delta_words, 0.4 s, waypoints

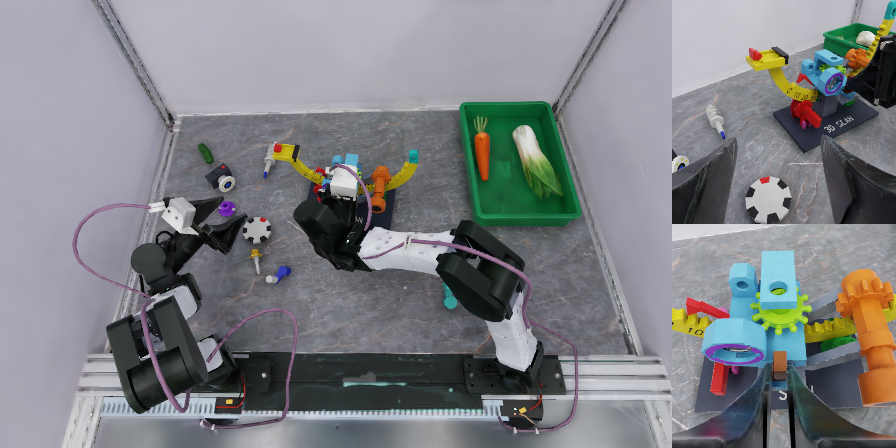R -14 815 520, 19 23 96, 98 1 -19, 9. L -251 744 450, 63 -15 76, 77 -1 -64, 65. Camera 948, -4 88 48, 100 4 0

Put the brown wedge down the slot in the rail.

R tipaway 0 open 15 L up 1 tipaway 0 open 1
